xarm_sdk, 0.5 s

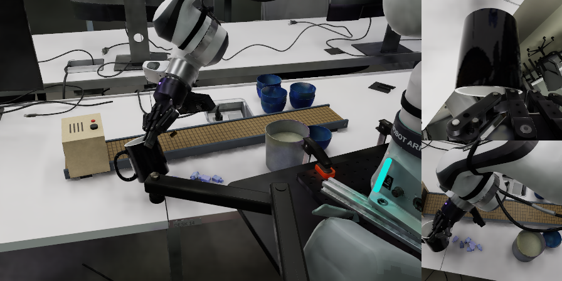R 409 379 152, -58 60 -55, -81 -38 45, 10. Camera -384 528 667, 79 -30 -54, -36 -93 0
arm.set_servo_cartesian([409.5, 379.4, 152.2, 140.6, 45.1, -95.2])
arm.set_gripper_position(101)

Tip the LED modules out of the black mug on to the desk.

arm.set_servo_cartesian([419.3, 408.6, 116.1, 171.9, 52.5, -59.7])
arm.set_gripper_position(0)
